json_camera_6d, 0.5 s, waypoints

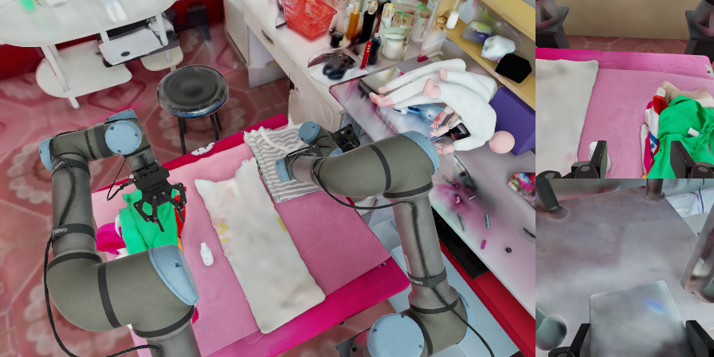R 344 -72 1590, 70 27 66, 21 81 -55, 78. L -262 124 1150, 36 90 22, -86 42 -29, 55. Camera 1469, 0 -58 -81
{"right": {"position": [0.344, -0.072, 1.590], "rotation": [0.683, -0.522, -0.512, 0.210, 0.811, -0.546], "gripper": 0.078}, "left": {"position": [-0.262, 0.124, 1.150], "rotation": [0.357, 0.086, -0.930, -0.860, 0.418, -0.292], "gripper": 0.055}}

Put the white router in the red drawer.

{"right": {"position": [0.282, -0.053, 1.602], "rotation": [0.877, -0.480, 0.005, 0.403, 0.730, -0.552], "gripper": 0.037}, "left": {"position": [-0.262, 0.124, 1.150], "rotation": [0.356, 0.086, -0.931, -0.861, 0.417, -0.291], "gripper": 0.055}}
